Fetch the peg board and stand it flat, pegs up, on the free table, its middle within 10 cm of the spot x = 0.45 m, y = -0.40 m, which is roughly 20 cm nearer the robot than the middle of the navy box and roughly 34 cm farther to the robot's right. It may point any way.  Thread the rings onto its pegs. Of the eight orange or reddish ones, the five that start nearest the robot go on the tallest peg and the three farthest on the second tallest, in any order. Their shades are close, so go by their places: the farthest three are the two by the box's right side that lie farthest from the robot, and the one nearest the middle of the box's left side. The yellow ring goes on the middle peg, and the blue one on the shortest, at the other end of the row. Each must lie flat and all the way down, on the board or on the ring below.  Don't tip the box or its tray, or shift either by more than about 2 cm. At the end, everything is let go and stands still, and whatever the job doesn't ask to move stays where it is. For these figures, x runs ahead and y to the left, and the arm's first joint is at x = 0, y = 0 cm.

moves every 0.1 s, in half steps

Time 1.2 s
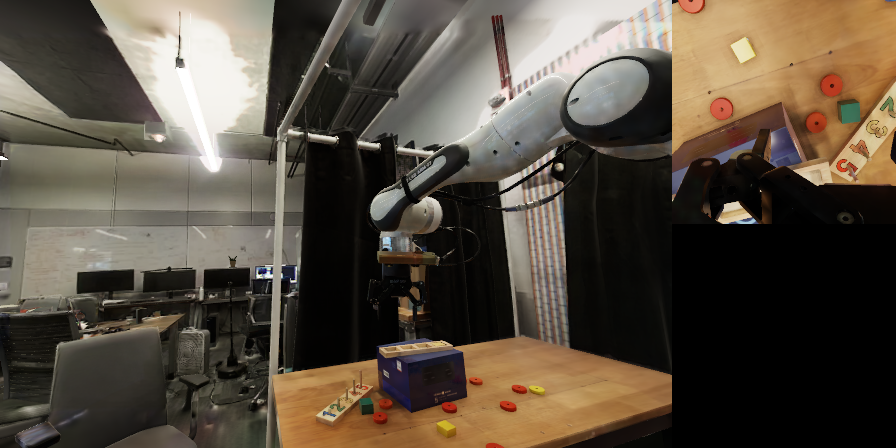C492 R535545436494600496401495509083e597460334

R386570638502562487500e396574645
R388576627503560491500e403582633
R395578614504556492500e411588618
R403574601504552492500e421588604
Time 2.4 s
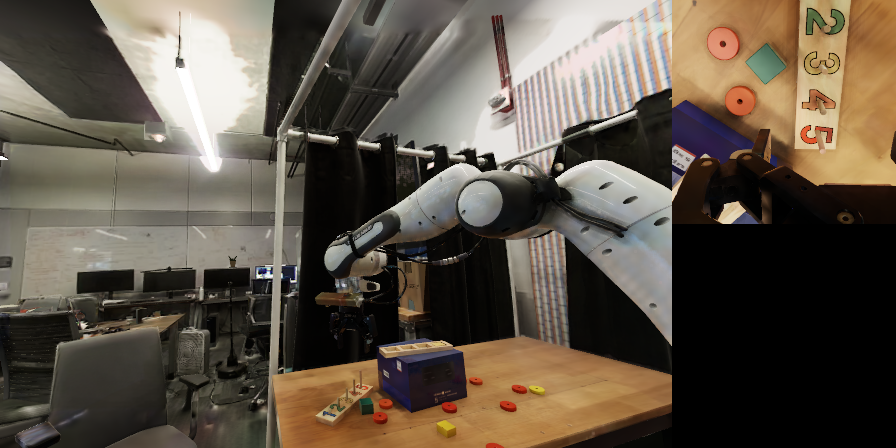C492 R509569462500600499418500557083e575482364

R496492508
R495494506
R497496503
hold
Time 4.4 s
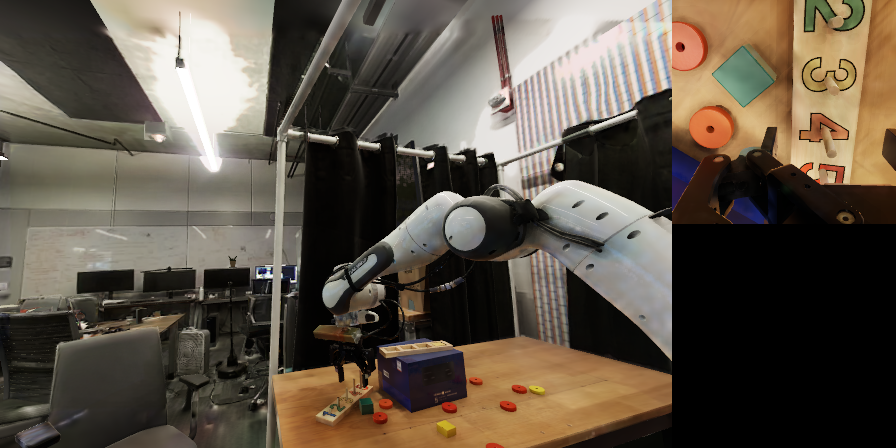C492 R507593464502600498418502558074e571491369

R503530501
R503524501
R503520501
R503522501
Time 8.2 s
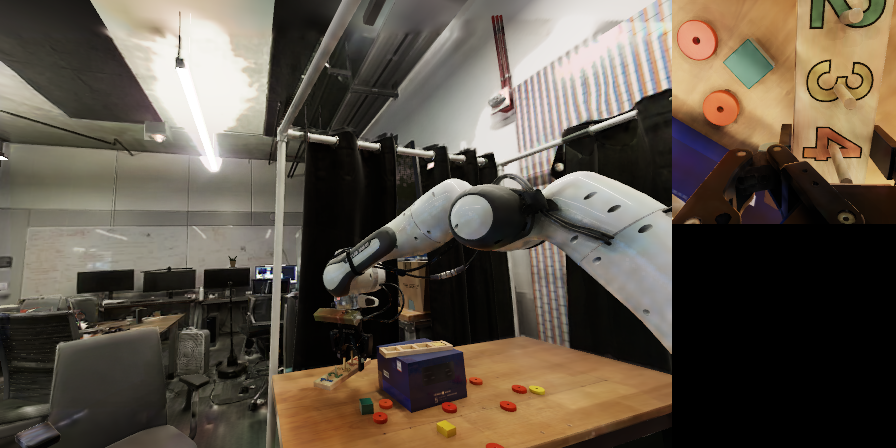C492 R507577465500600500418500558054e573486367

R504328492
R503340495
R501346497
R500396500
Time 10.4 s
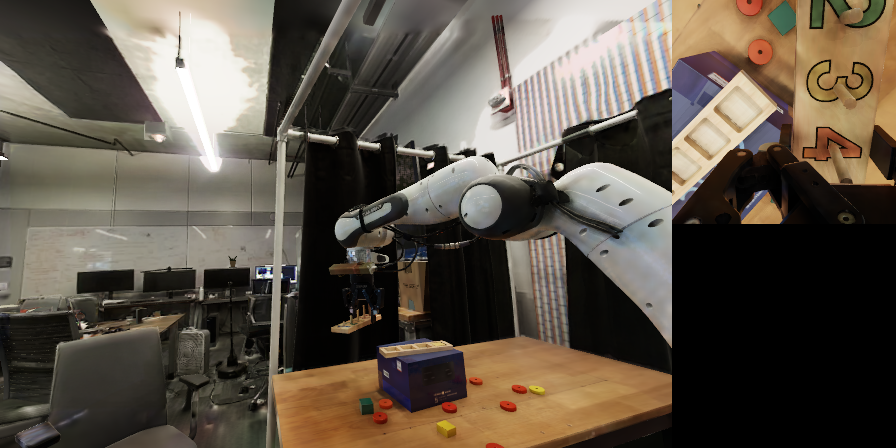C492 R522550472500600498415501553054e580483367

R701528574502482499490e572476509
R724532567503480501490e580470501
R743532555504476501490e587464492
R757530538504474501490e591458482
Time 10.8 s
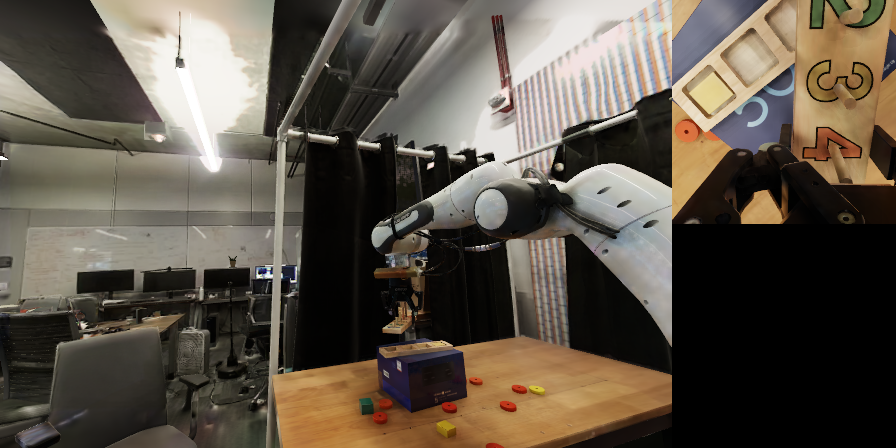C492 R558555485501600498410502544054e591482371

R767530516504474501490e594454473
R771530496504474501490e592454465
R767530476504474501490e590454458
R757530458504472501490e583454451
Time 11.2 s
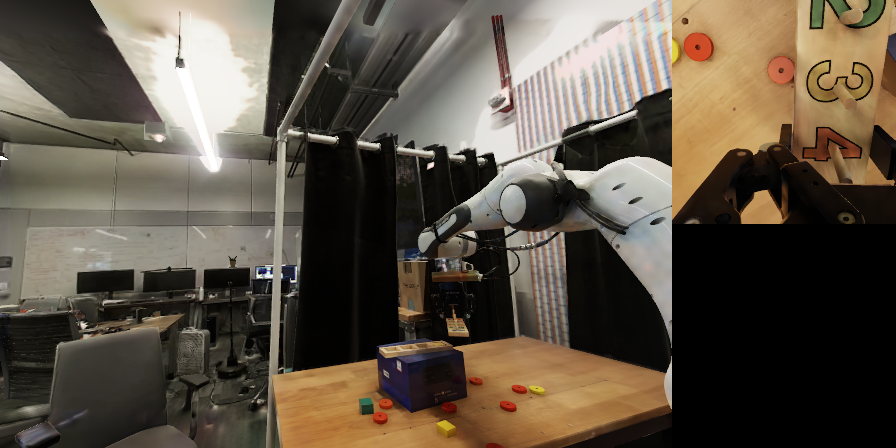C492 R602560489500600497406501533054e606479370

R744530442504472501490e576456447
R723528429504474501490e566458444
R702526421506476500490e558458442
R675522417506478500490e547462442
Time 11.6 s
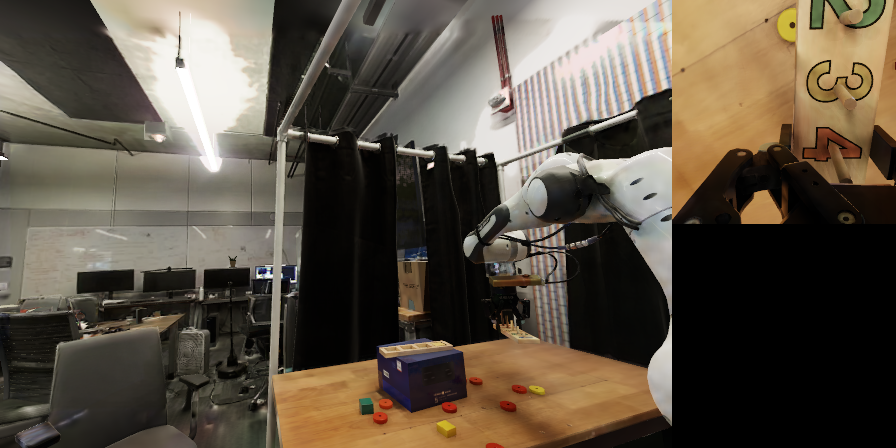C492 R640565481500600497402500521054e618476366

R647520419506480500490e537464445
R615516425506484498490e528468447
R581510437506486498490e517470455
R547506454506490498490e507474462
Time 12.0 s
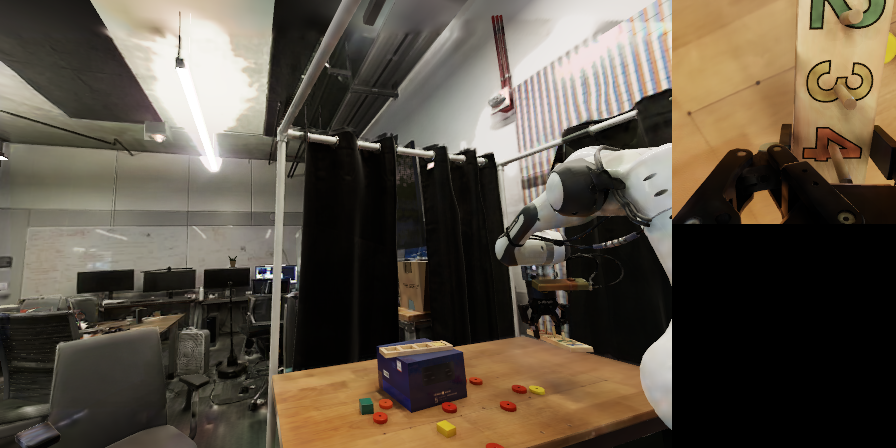C492 R661568472499600497401500514054e624474362

R514500471506494498490e497478470
R495498483506496498490
R488496489506496498490
R489496491506498498490
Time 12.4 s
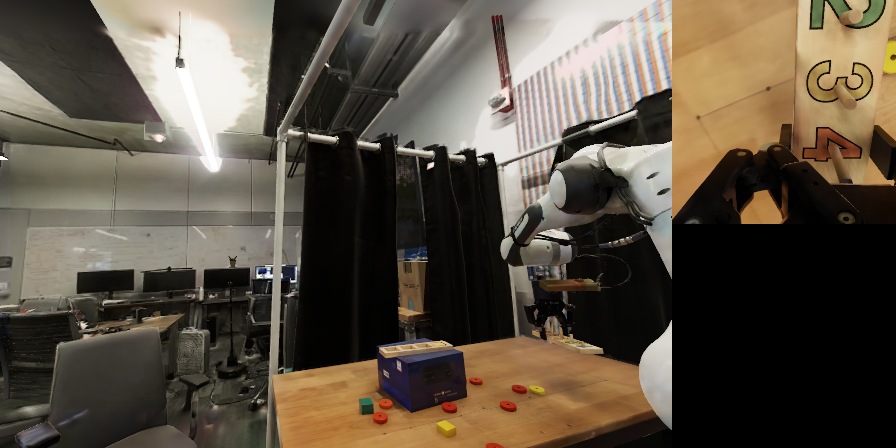C492 R663568470499600497401499512054e624473361

R489498491505498496490
R491498490505498496490
R490500488
R491502486
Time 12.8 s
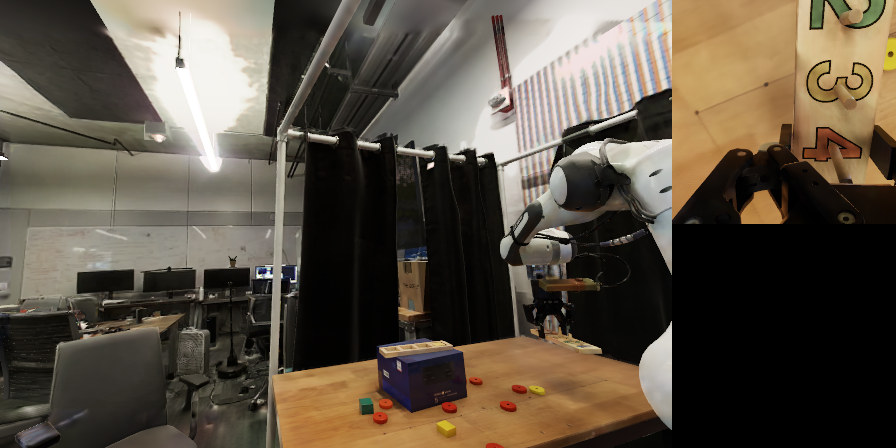C492 R662567470499600500401500512054e624472360

R496504489
R500506494
R503504497
R504504501
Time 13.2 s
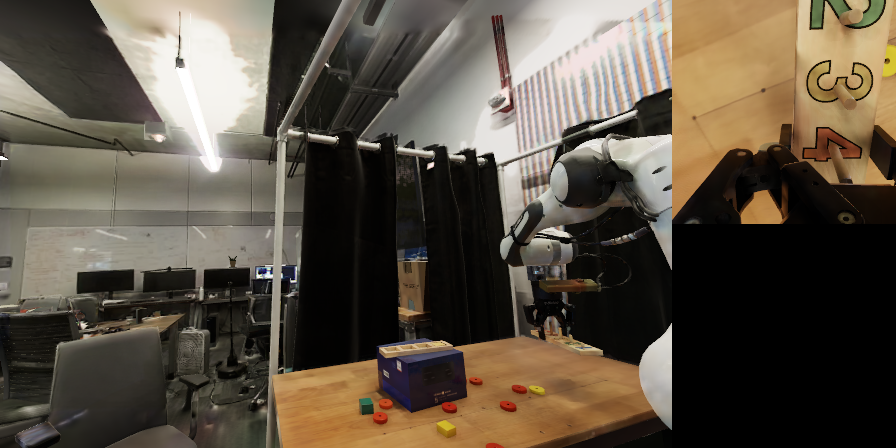C492 R661568468500600500401500511054e623471358

R505502503
R505500503
R505500503
R503500503
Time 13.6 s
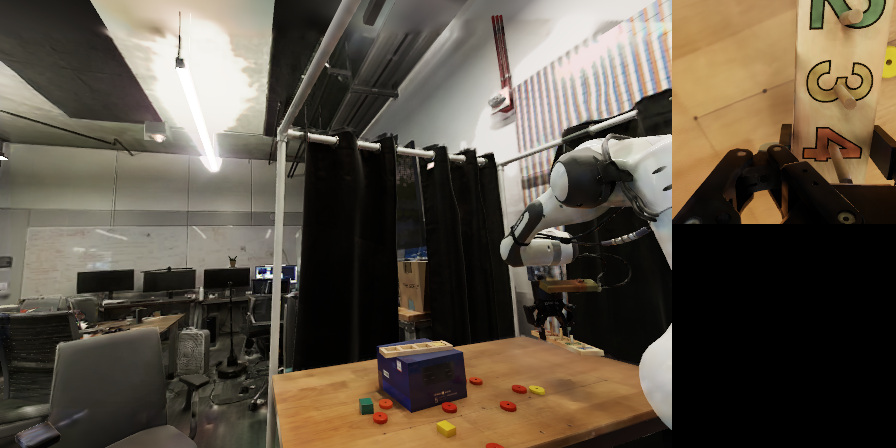C492 R661568468500600500401500511054e623471358

R504500505
R504500505
R504500505
R502500506
R502530506
R501560504
R501590504
R500582500
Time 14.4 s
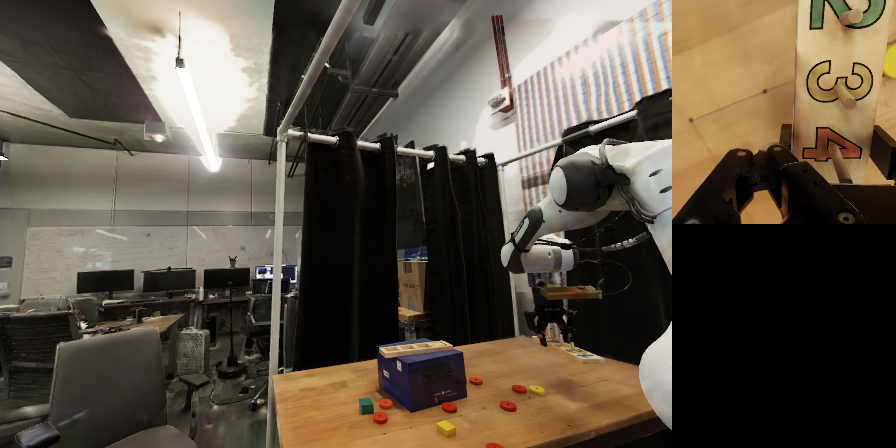C492 R662575469500600500401500511054e624473360

R499586498
R499582496
R499580496
R498574494
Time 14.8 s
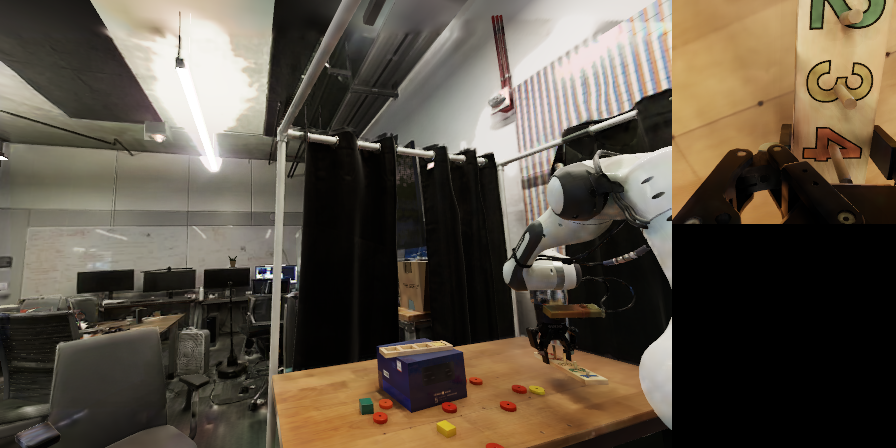C492 R662587469500600500401500511054e625476364

R498564494
R498552494
R499542496
R499534496
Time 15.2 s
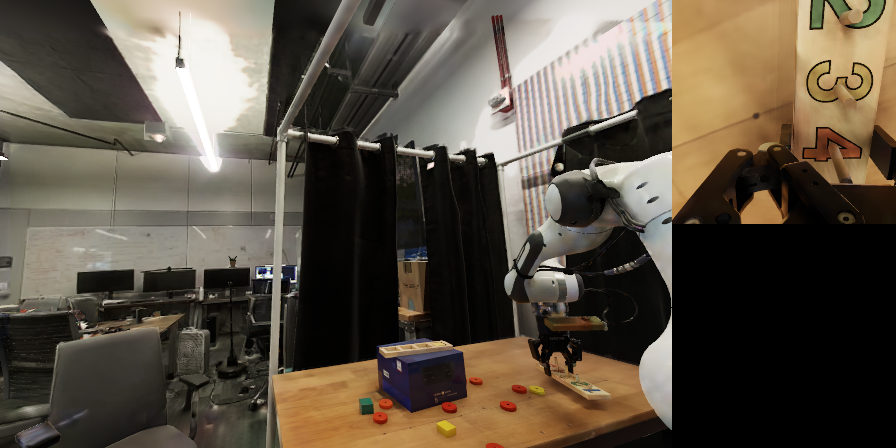C492 R662595469500600499401500511054e626478367

R498524494
R498520494
R498520494
R498522494
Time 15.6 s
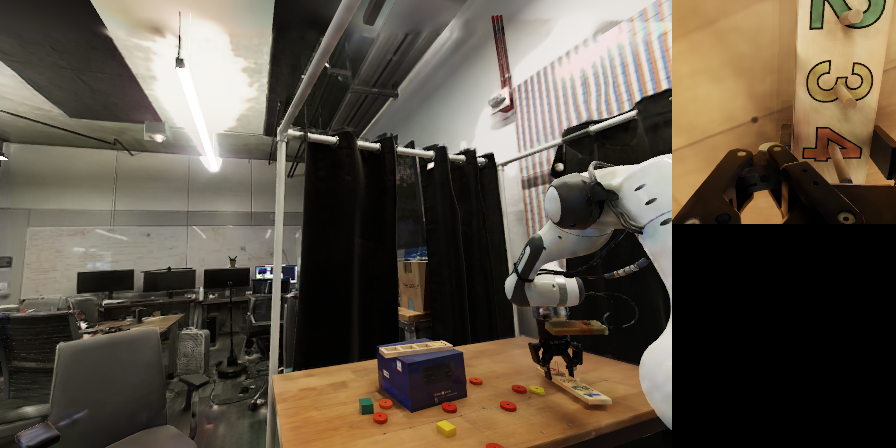C492 R662597469500600500401500511054e626479368

R498522494
R498520494
R498520494
R498516492
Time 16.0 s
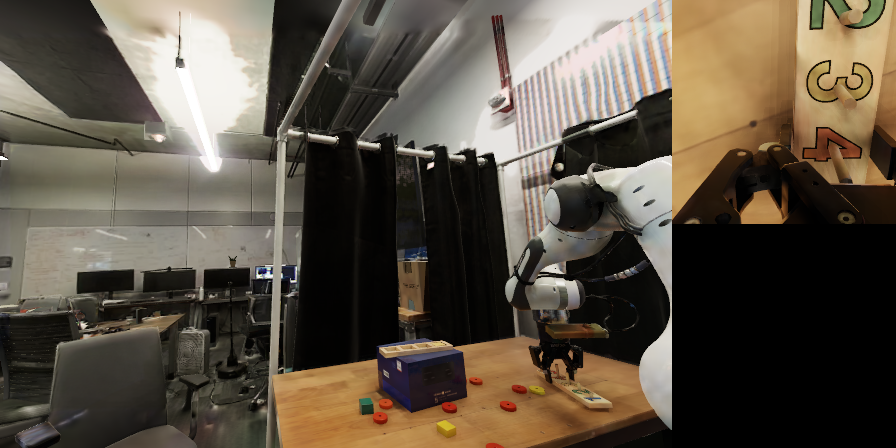C492 R662599469500600500401500511054e627480369

R498512492
R498508492
R498506494
R498506494
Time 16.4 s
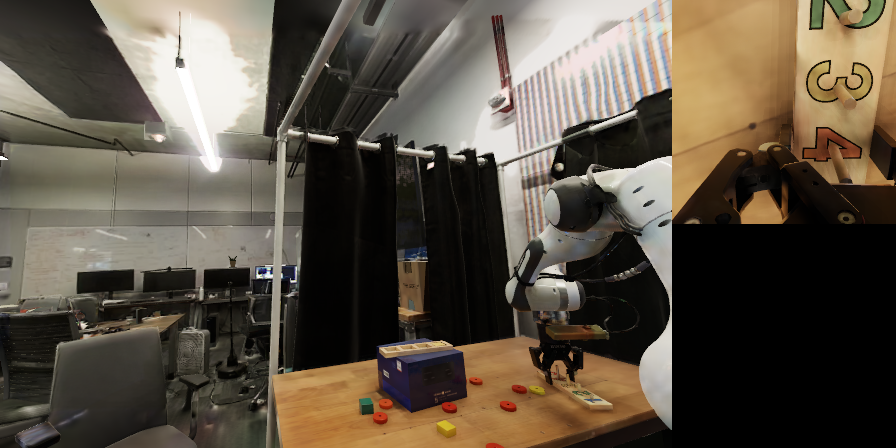C492 R662600469500600500401500511054e627480369

R498504494
R498504494
hold
hold
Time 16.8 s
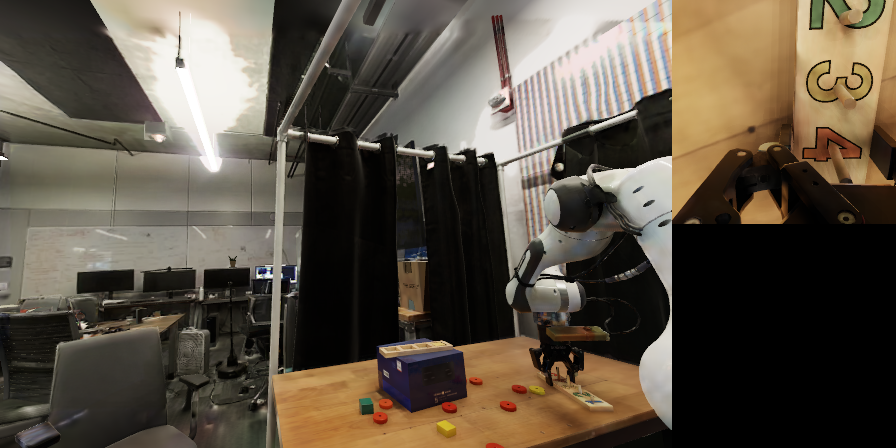C492 R662601469500600500401500511054e627480369

hold
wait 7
R499498498500502500517
R499498498500502500517
R500494500500502500517
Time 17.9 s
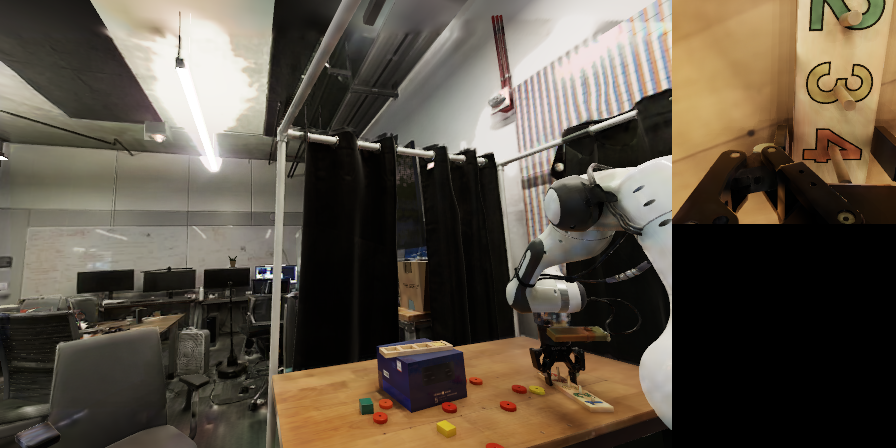C492 R662601468500600499401500511064e627480368

R501488502500502500510
R501446504
R499408504
R485394498500486500500
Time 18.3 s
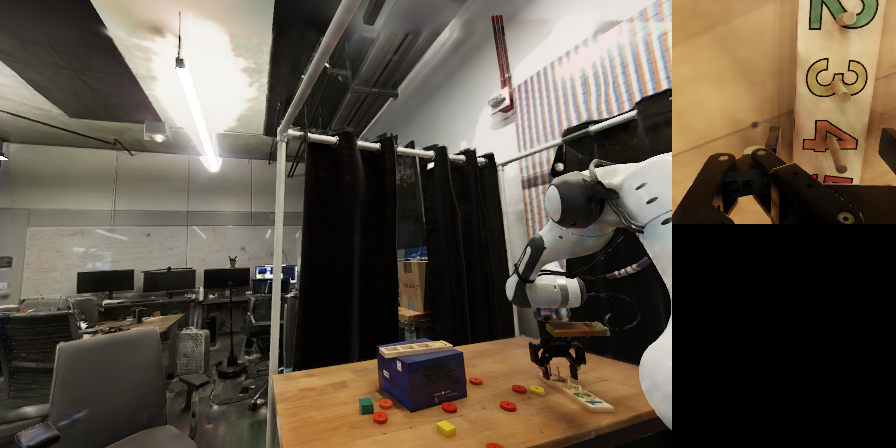C492 R662595469501600500401501511070e626478366

R470396497498472501500
R450426494498458501500
R436458490496448501500
R431486486496444501484
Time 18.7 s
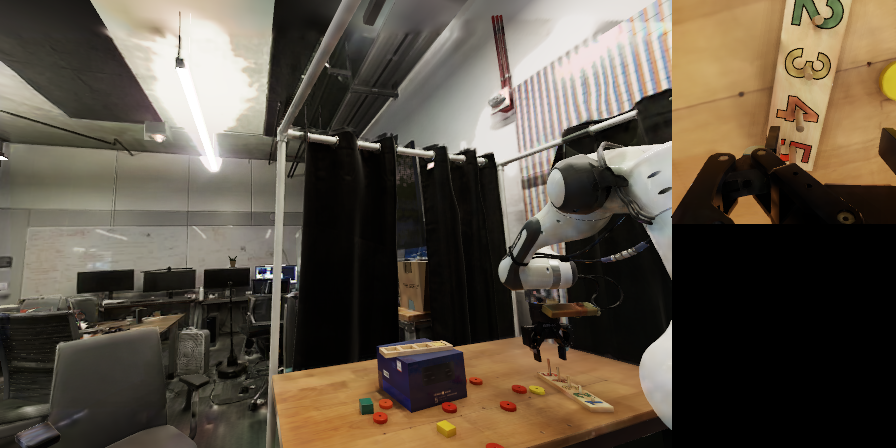C492 R655584468500600501400500493068e623473361

R430500484496442501484
R435504485496442499487
R435504486497442499500
R436502490500442500500
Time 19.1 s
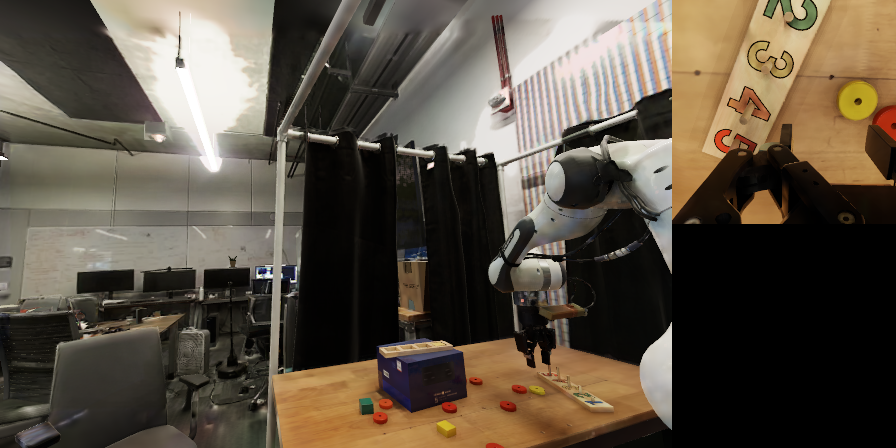C492 R645586466500600499406499467053e621471360

R437502492502440499500
R442504495504442499500
R446504496504448499500
R458502498504456499500
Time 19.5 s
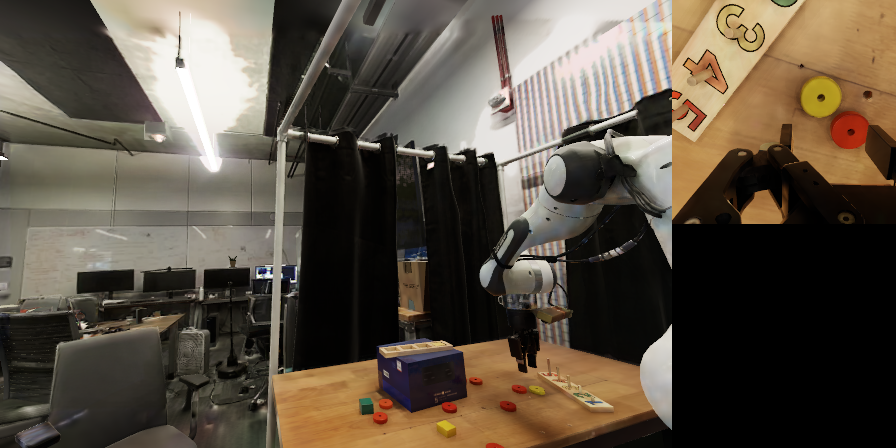C492 R635587464499600499417499444053e619470358

R466504500504468499500
R476504503504476499500
R480506504504482499500
R483506505502484499500
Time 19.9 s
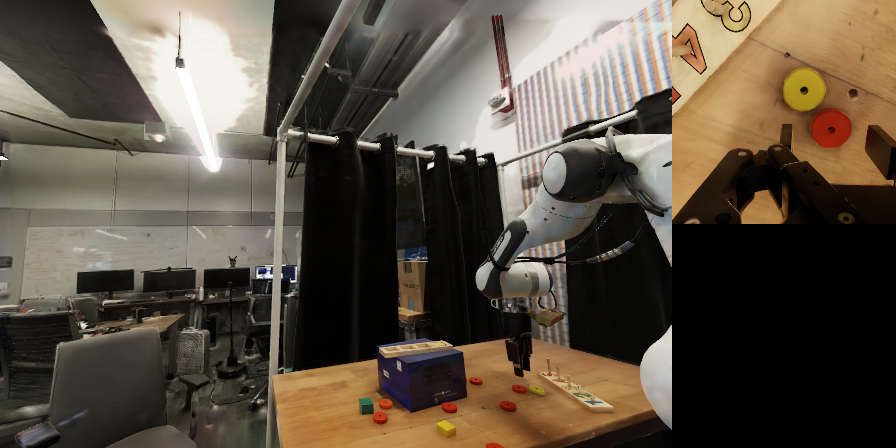C492 R631589463499600499423499436053e618470358

R483504507502486499500
R484502509504486499500
R483504512504486499500
R486502510504488499500
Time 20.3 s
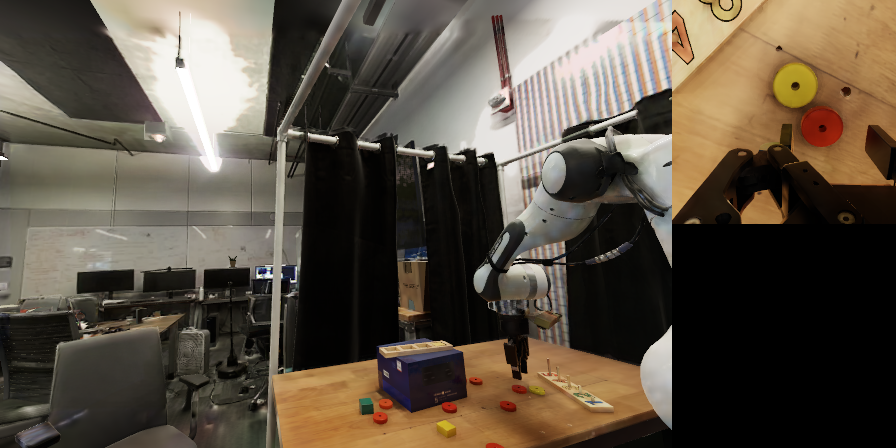C492 R629590462500600499426499433053e618470358

R491500511504490499500
R495498512504492499500
R498496513502492499500
R500494513502494499500
